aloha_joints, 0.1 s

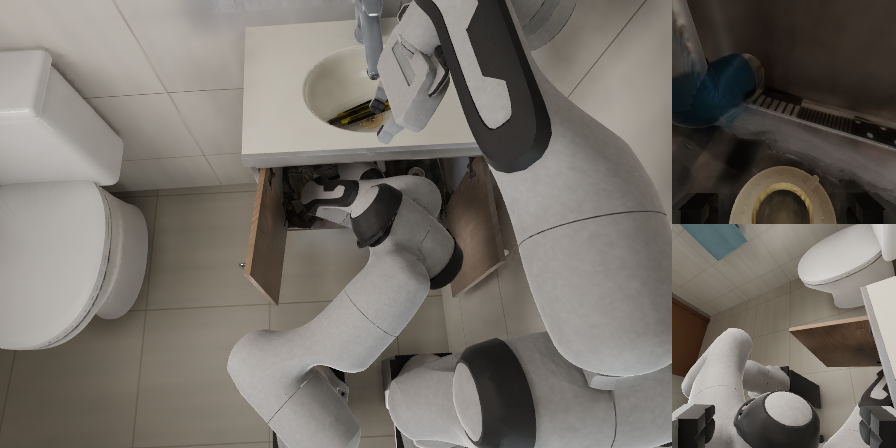R joints 14 -14 -12 -103 32 64 -27, 374 -15 665, -46 50 -74, 86 2 -52, 78. L joints -47 70 30 -110 -19 199 3, 634 27 37, 61 22 -76, 34 -94 0, 67. Camera 29 56 1199, 33 0 -94, -5 -100 -2
[-0.822, 1.216, 0.532, -1.917, -0.329, 3.480, 0.054, 0.86, 0.240, -0.242, -0.208, -1.805, 0.561, 1.121, -0.470, 1.00]

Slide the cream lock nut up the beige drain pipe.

[-0.794, 1.219, 0.521, -1.909, -0.296, 3.512, 0.069, 0.89, 0.240, -0.242, -0.208, -1.805, 0.561, 1.121, -0.470, 1.00]
